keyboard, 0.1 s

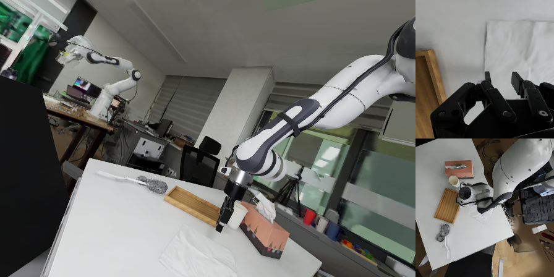R 158 226 517, 2 100 -1, -14 -1 -99, 40. Camera 291, -4 -8 100, 90 -44 0

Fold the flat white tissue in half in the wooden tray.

> f2 w1 x1
